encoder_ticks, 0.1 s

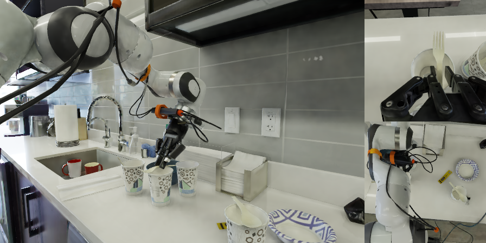R joints 6 37 1 -73 5 76 10, 560 91 131, -57 3 -82, 5 100 1, 24. Camera 106 -423 345, 74 67 -10, 67 -74 -1
2113,2467,2059,1220,2105,2910,2160,24

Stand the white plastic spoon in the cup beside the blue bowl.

2115,2442,2060,1175,2105,2930,2158,24
